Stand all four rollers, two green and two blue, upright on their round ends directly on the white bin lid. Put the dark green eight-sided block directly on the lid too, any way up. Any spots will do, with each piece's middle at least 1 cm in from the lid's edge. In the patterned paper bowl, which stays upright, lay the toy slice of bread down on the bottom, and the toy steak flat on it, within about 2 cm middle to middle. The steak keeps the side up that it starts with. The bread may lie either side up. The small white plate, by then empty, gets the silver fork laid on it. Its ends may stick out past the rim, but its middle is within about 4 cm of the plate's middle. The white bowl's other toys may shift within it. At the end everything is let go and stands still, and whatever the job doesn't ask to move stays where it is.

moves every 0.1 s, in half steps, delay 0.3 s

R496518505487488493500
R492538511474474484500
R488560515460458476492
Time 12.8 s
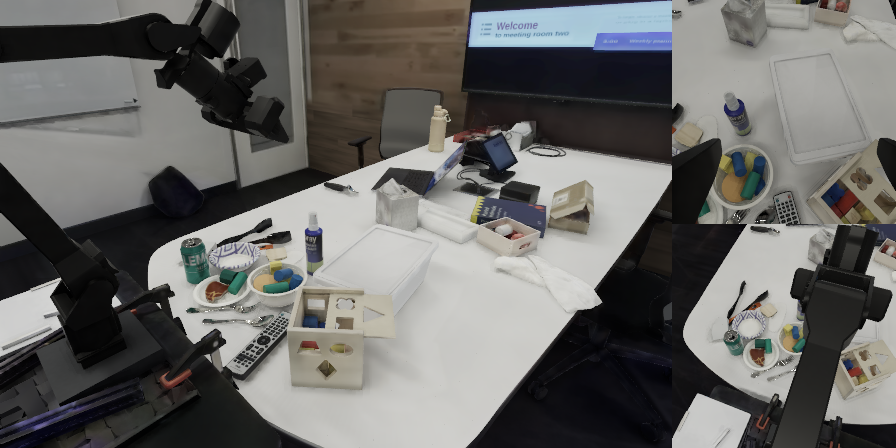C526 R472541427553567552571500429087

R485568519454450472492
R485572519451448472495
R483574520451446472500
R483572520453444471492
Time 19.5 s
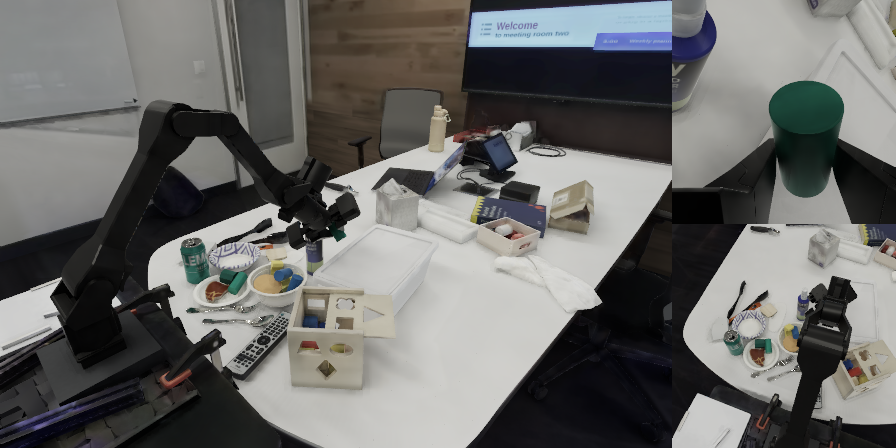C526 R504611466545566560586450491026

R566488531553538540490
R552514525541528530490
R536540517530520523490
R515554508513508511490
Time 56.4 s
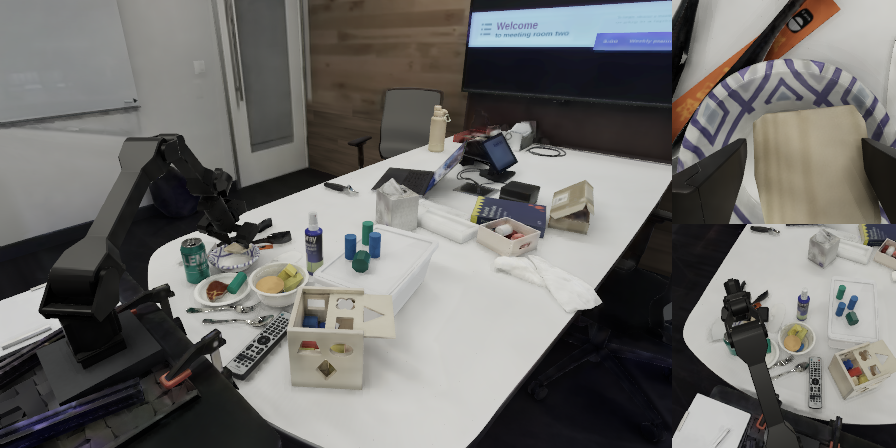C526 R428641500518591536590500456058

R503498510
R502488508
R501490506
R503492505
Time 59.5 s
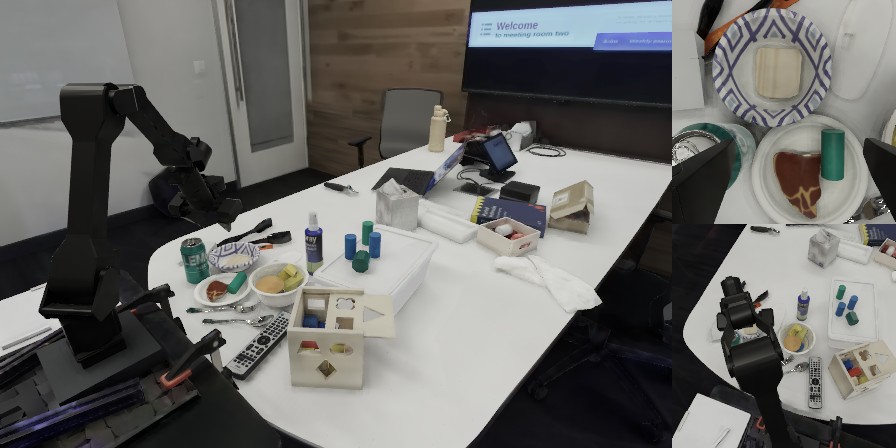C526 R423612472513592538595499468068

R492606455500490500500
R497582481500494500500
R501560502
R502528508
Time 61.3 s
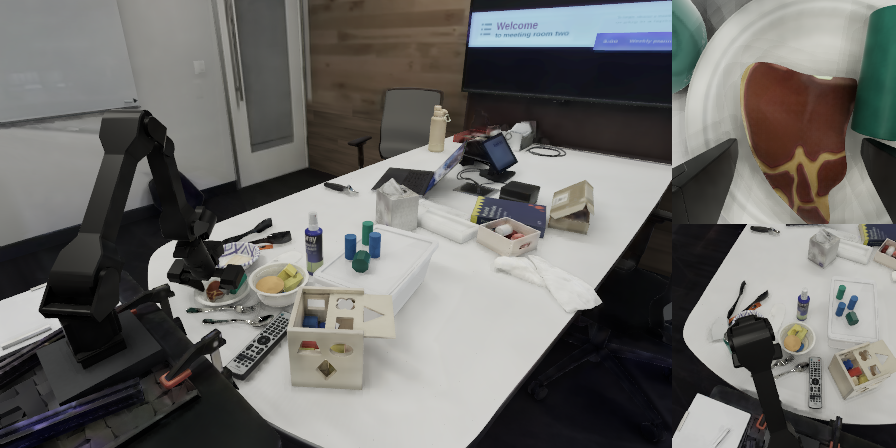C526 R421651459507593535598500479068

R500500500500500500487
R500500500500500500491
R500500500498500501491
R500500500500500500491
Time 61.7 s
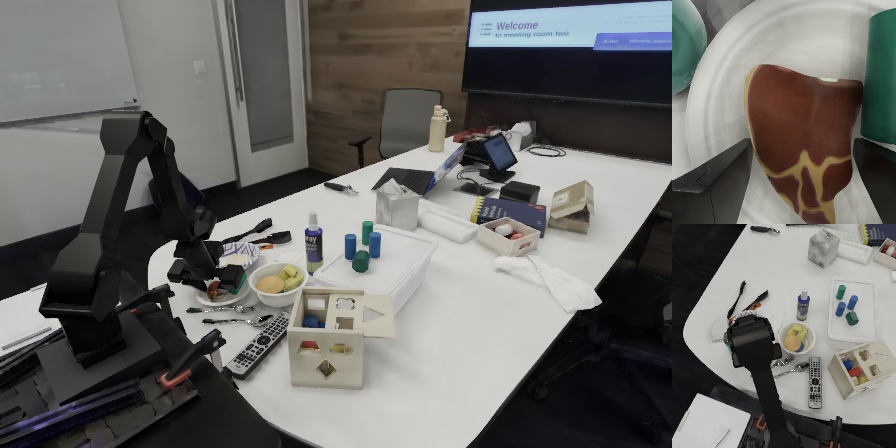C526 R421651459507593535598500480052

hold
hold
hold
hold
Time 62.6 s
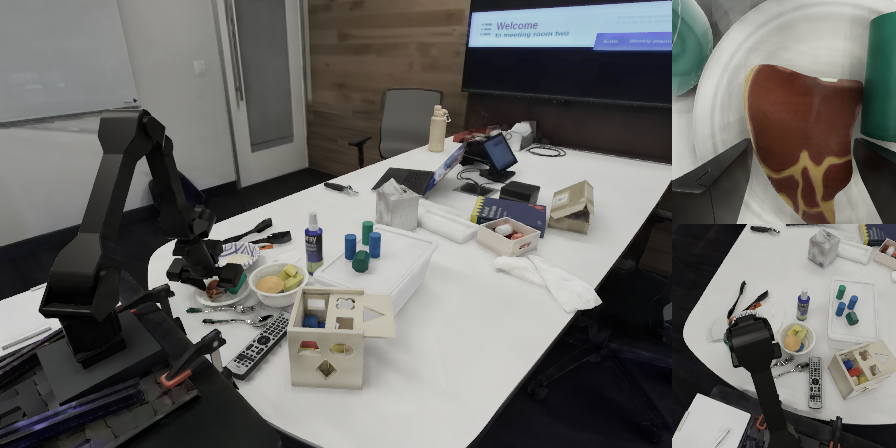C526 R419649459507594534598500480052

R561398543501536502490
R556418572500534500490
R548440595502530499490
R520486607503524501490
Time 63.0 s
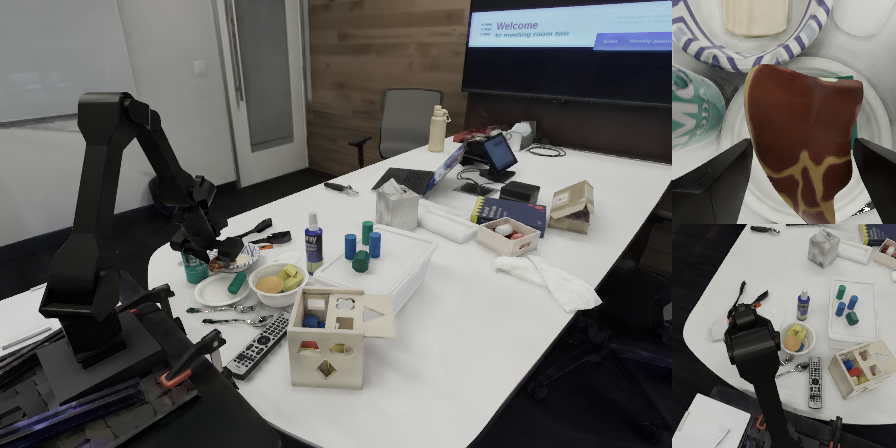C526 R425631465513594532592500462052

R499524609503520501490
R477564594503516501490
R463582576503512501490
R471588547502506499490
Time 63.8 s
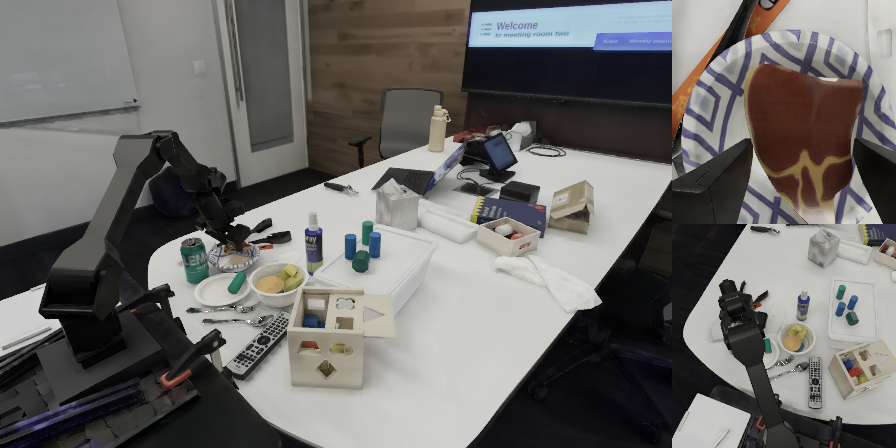C526 R426640497522593529579501439052

R501506502
hold
hold
hold
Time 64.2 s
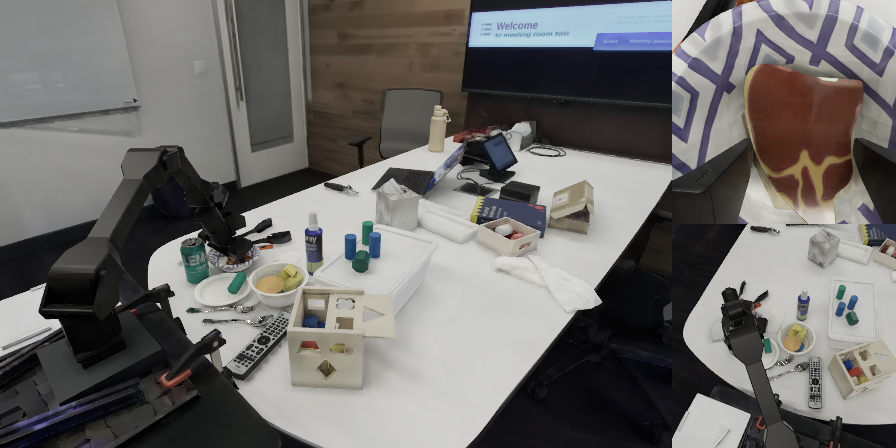C526 R426649497522593529579500439052

hold
R501498502500502500516
R500500500500502500516
R500500500500500500512
hold
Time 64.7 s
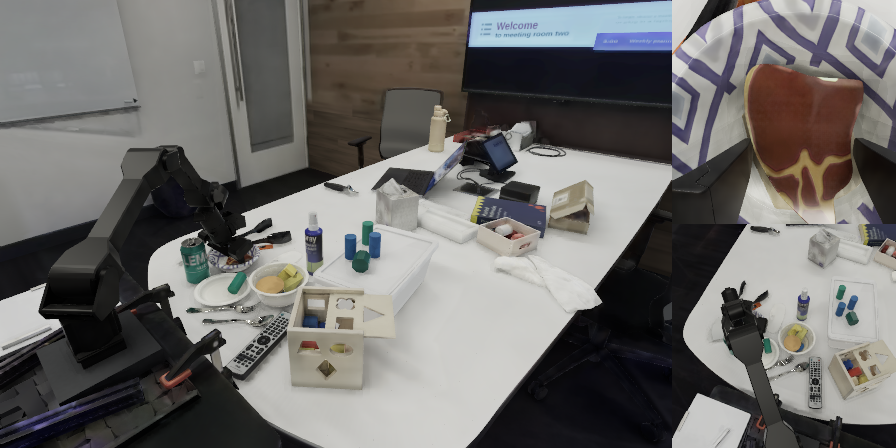C526 R426649497522593529579500439053

hold
hold
R498472496
R496442493
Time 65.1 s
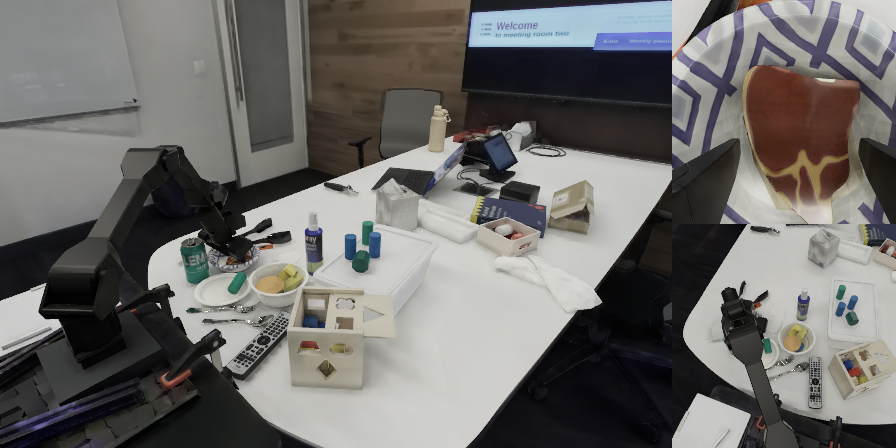C526 R426649498522593529579500438066

R497422490496472488500
R496416488493448479500
R499424489490432472500
R500434491486432469500
R499442489486432469500
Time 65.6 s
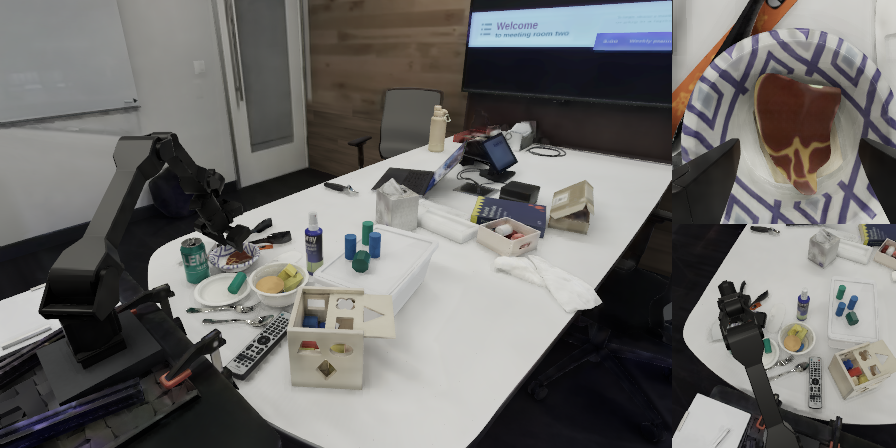C526 R425637497523592531585496447066

R500446487487430466500
R502454478487432466500
R502458474487432466500
R502468465486432465495
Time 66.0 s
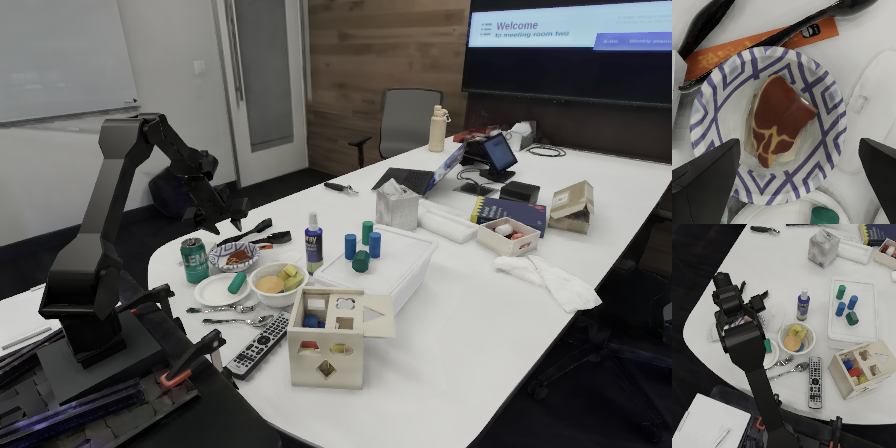C526 R425624495525591534597476494066

R502476461486434465495
R502484452485434463492
R502490444485434463500
R502496440484434461492
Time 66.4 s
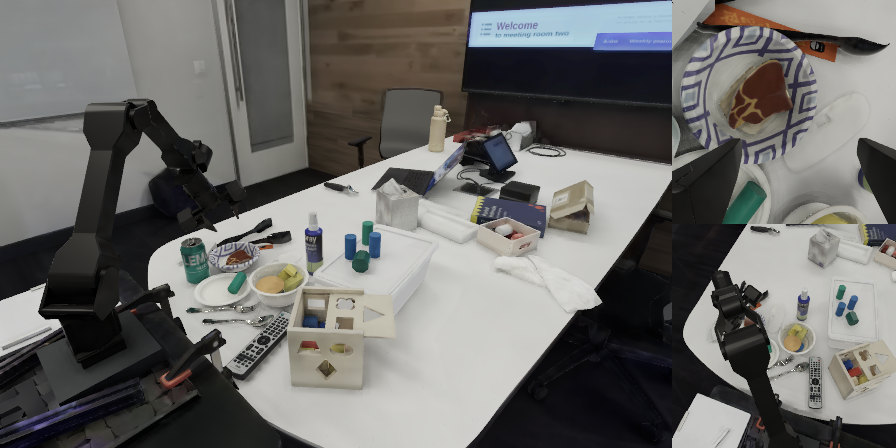C526 R425616490526589538584460536064

R504498439484434461500
R504502439483436459492
R502506440483436459500
R501512445482438457494
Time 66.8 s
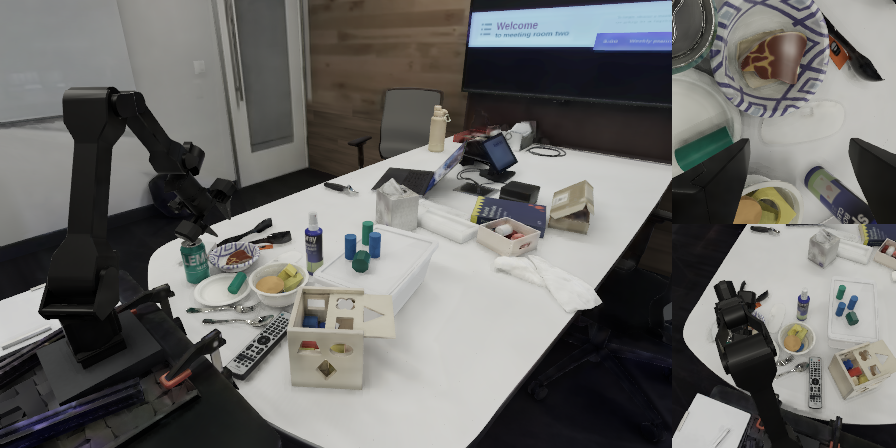C526 R426614479529586543541449576051

R501518450482438457500
R502526456482438457500
R503532458482440457500
R504540464481440456500
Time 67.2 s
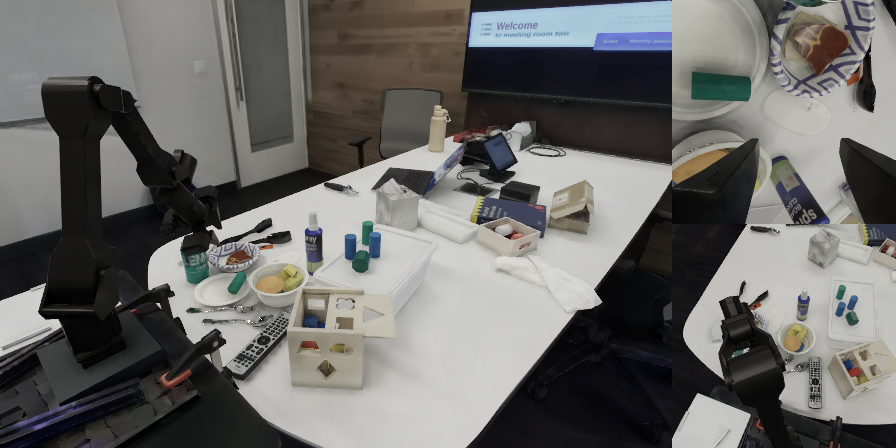C526 R426615467531583547489454588044

R501546468481440456500
R501552472480440454500
R501556472479440452500
R505560479480444454500
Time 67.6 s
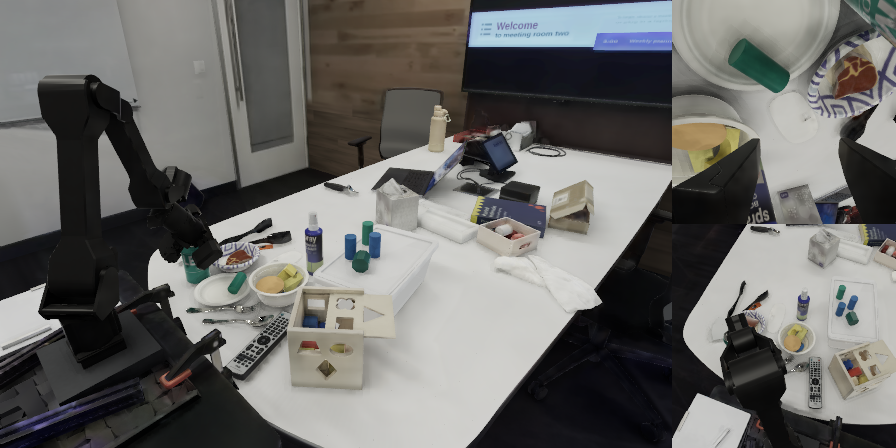C526 R427621459533579551442474577044

R506562486481446456500
R511556499489464470500
R515546510493482483500
R511524512497494495500
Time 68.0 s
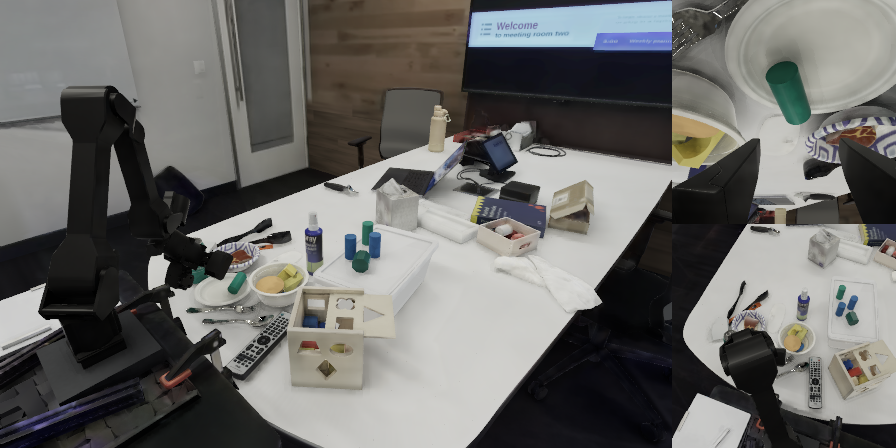C526 R427632454535576555412506548044

R503508505
hold
hold
hold
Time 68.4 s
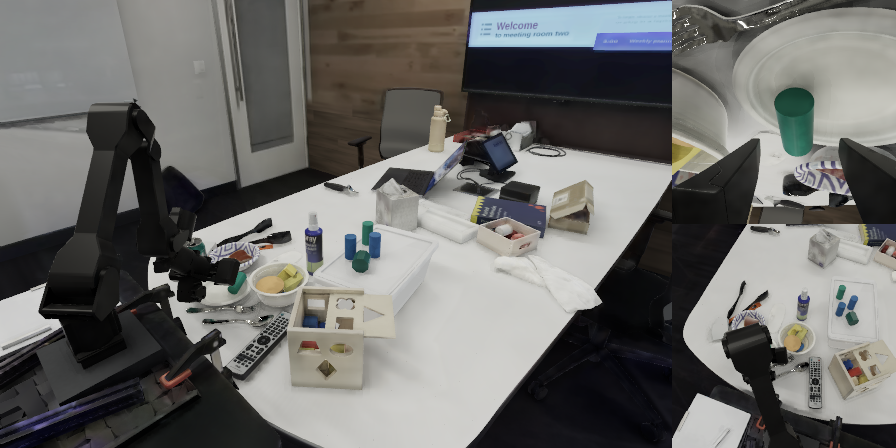C526 R430640455536575556408518535044

hold
R511518517
R520536534502498499500
R525542539
R523540535
R516532526
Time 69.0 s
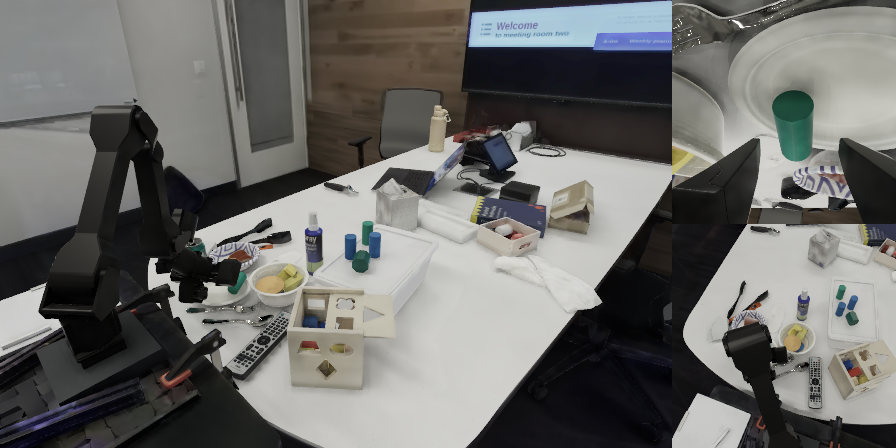C526 R431642457535575556408517535044

R512522519
R506510511
R502504504
R501502497500500500469
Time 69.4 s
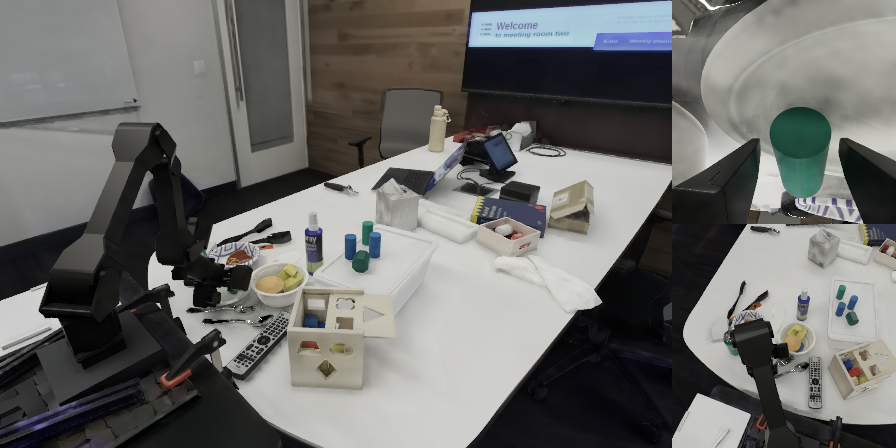C526 R434650463535574557408517534044

R500500500500500500469
R499502498500500500483
R500502500500500500489
R500500500500500500489
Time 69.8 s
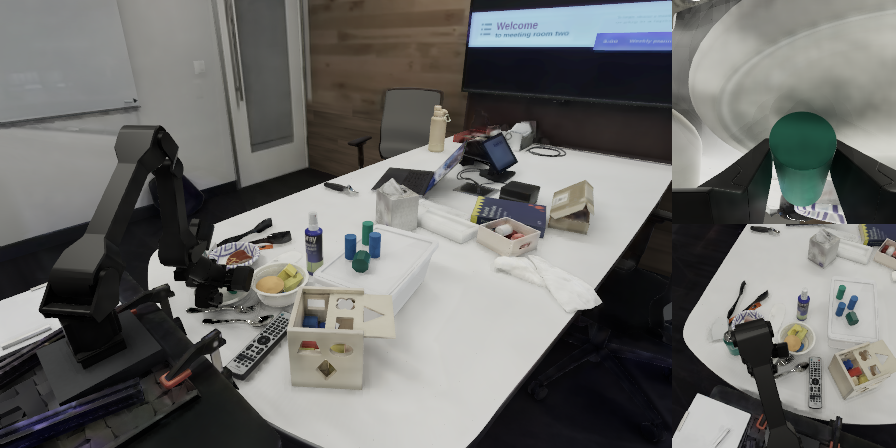C526 R435650464535574557408517534027

R500500500500500500489
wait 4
R496472493
R491444487501502502490
R502426483511522517490
R518422484523542531490
R531430486530554541490
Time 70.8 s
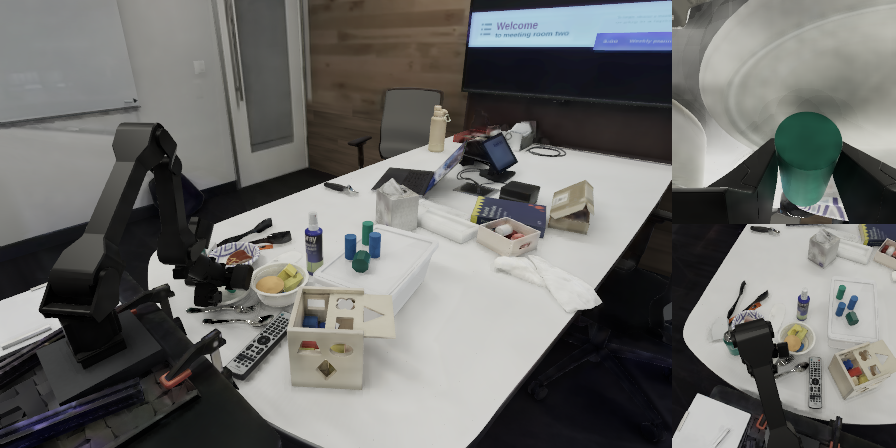C526 R434647463535574557408517534024

R534442487531554542490
R535446489532554544490
R536446488532556544490
R536448488534556543490
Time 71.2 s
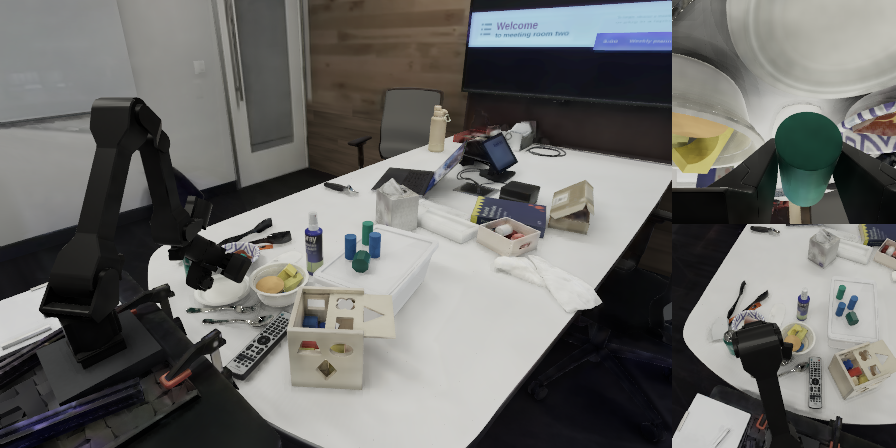C526 R438633461537573558420492560024

R539452488534556543490
R542458489535556545490
R545460487536554542490
R547466486536554542490
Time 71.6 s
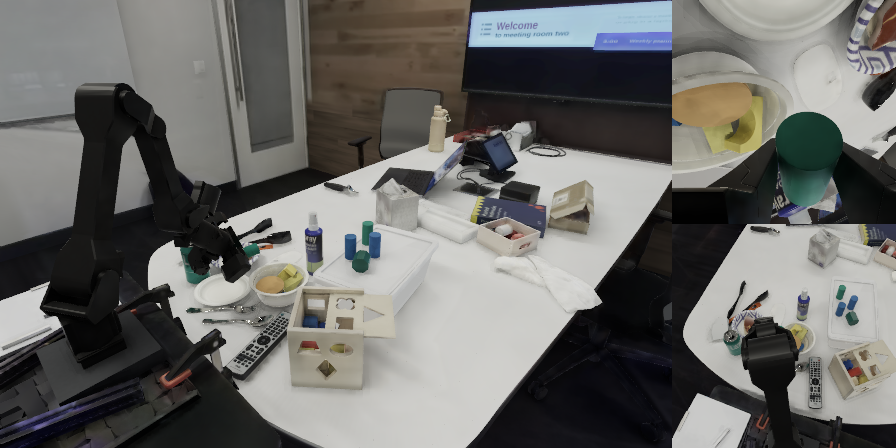C526 R445623459539571559456458580024

R549470486536554542490
R553474485538554541490
R555478485538556541490
R558480485539556540490
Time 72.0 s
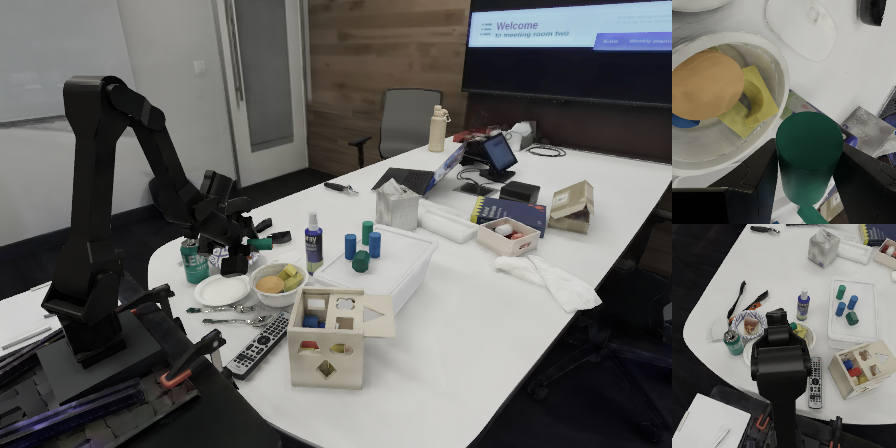C526 R454616456543568559504433574024

R560484484541554539490
R560486484541552539490
R561486483543554538490
R561486483543552538490
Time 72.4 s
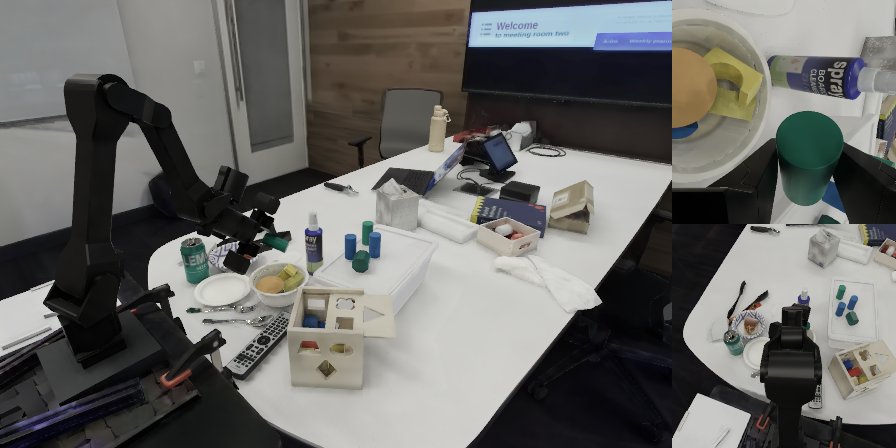C526 R465612453548565559548425544024

R561488483545552538490
R562486485546550539490
R563486483546550537490
R563484483548548536490
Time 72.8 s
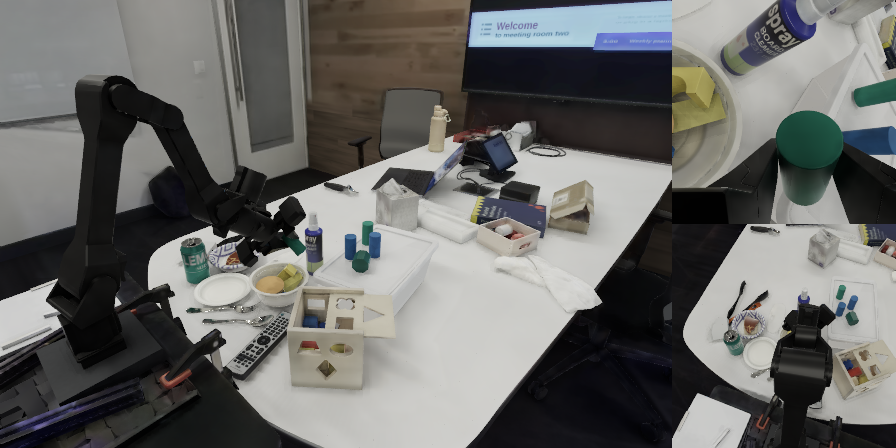C526 R477609450554562558576435499024

R563484483549548537490
R564482484549548537490
R564482484551546536490
R552508486542536528490
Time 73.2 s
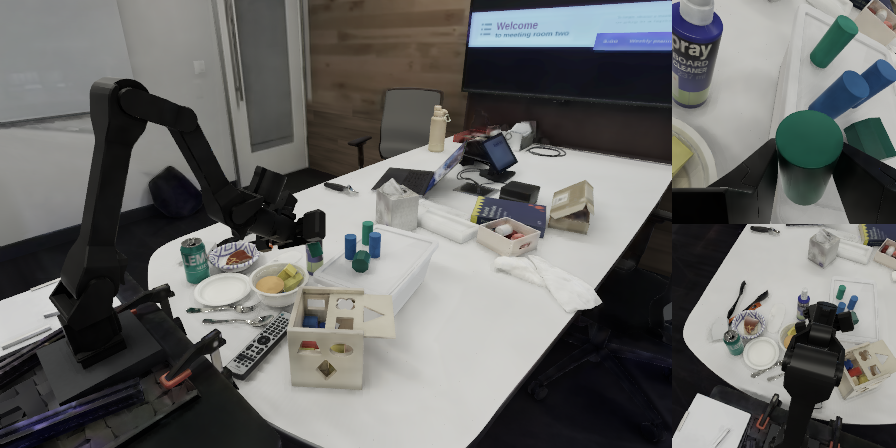C526 R490607447559558556580463453024

R538532491532526522490
R519548497516514509490
R508548503506504503490
R501528502
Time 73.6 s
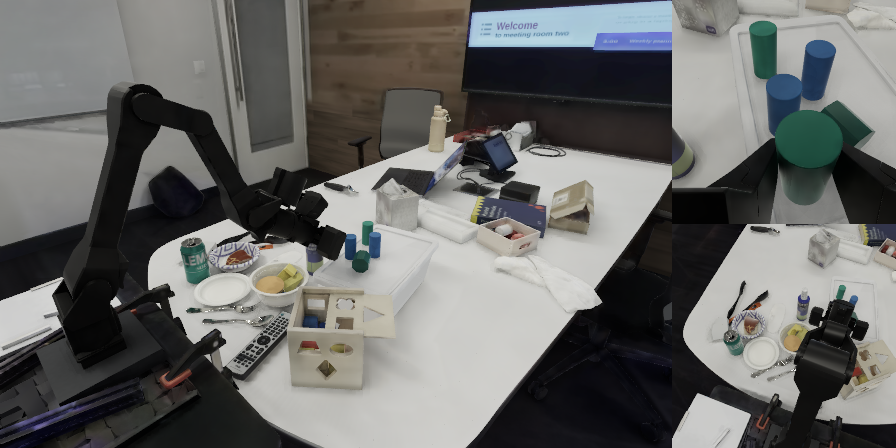C526 R501607444564554555566499425024

R500508500
hold
hold
R501498502500500500529
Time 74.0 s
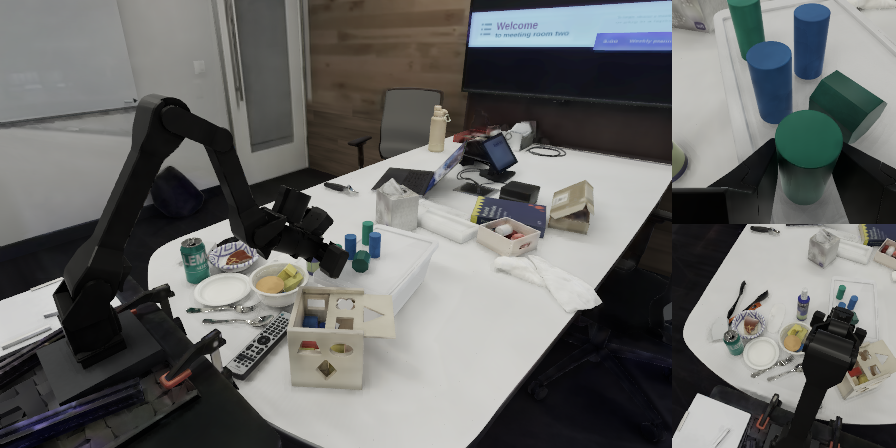C526 R503614444564554555563504422024

R500500500500500500529
R501498502502500499522
hold
hold
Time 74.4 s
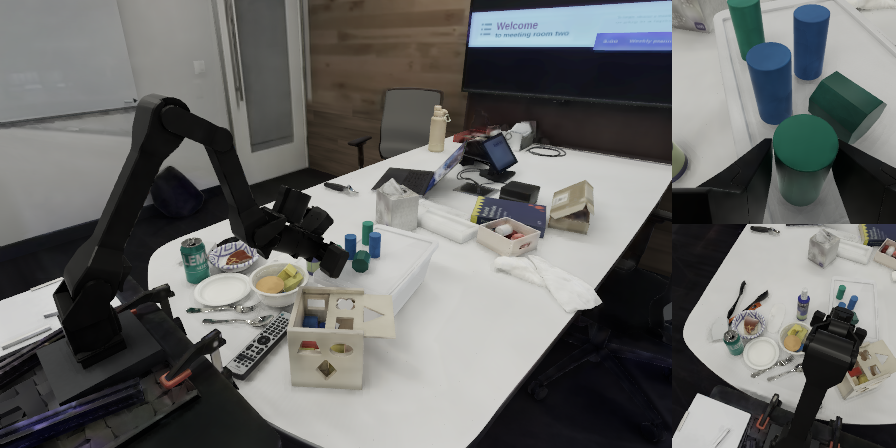C526 R503614444564554555563504422041

hold
hold
hold
R491474491
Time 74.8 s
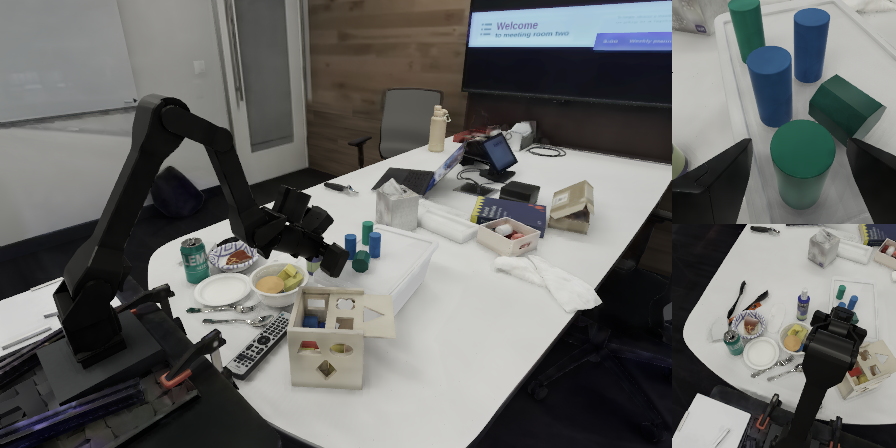C526 R503614444564553555563504423052

R483450484
R453462466501514520500
R426490449504526541500
R401528446502534555500
R395548451499536557500
R387558474494534553493
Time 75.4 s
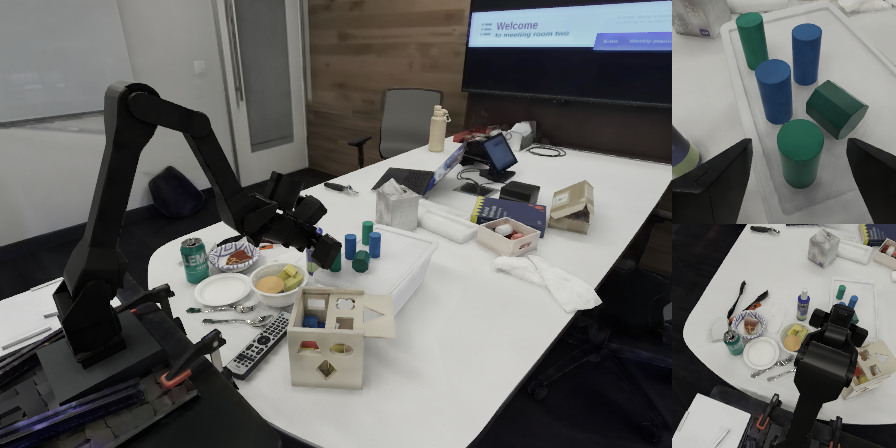C526 R497607439562558552558510419052

R384558491492532549493
R382558503486526541495
R383558505483526536500
R387554526478522527494
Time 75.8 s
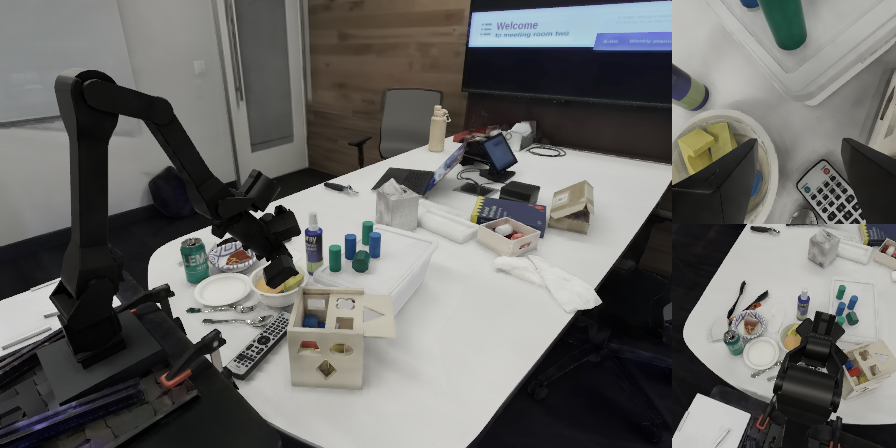C526 R475616431547580536530524408045

R391552542474520523500
R407550556474518511500
R423550559476518506500
R461548541485512501500
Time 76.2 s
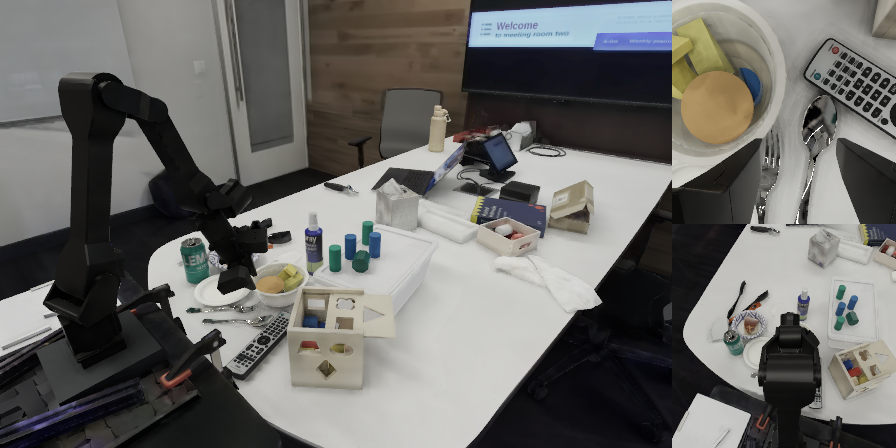C526 R455626433534592520511517402040

R491546521494506501500
R505528506
R502508504
hold
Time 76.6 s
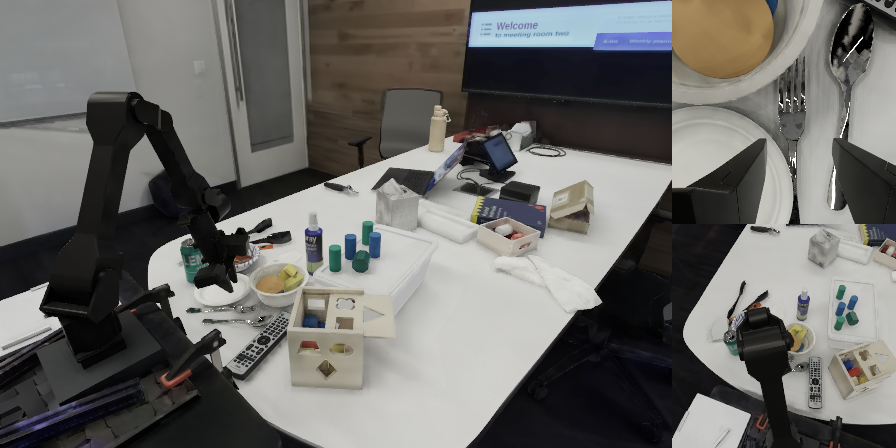C526 R439637442530595500499501400036

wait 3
R510524502
R519548501
R521560500
R519556501500500500500
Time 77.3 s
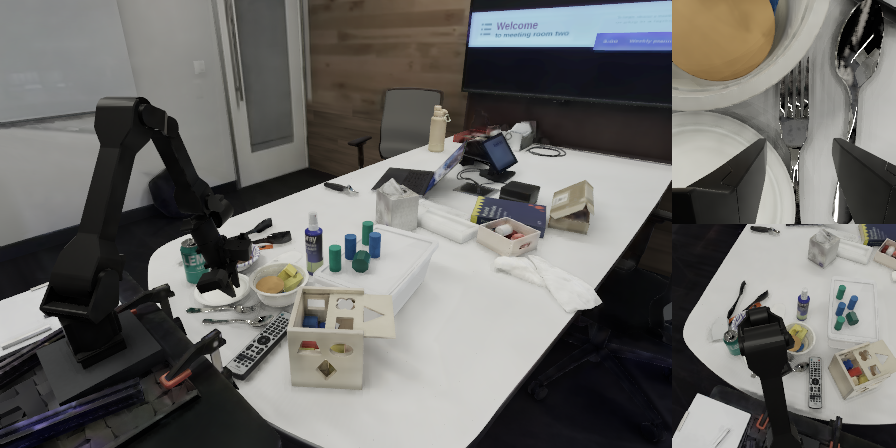C526 R440640443530595500499500400036

R515542503
R511530503
R505516502
R502506499
